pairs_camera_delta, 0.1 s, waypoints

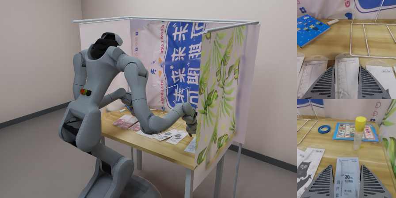R 345 266 1835, 30 53 79, 88 16 -45, 83. L -37 178 2133, 33 55 77, 85 18 -50, 71. Camera 915, 0 -94 -34

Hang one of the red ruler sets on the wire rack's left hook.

R: position x=+0 y=+0 z=+0 rotation rx=+0.1 ry=+0.1 rz=-0.3 grip=-1 | L: position x=+1 y=-10 z=-5 rotation rx=-0.4 ry=+0.4 rz=+0.2 grip=-4
